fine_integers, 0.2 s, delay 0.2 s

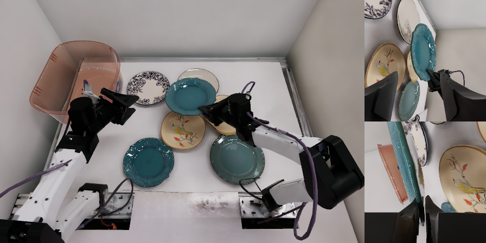R 342 -68 154, 72 49 -49, -40 -27 -87, 6. L 310 193 237, 86 -40 -33, 17 -37 91, 60. Camera -109 11 854, 49 0 -87, 0 -100 0
34216,-6752,15415,-18854,9976,-5855,583,30969,19264,23651,18299,8502,9281,6022

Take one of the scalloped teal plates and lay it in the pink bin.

36680,949,20721,-17762,8324,-5762,0,30966,19265,23646,18305,8508,9274,5970
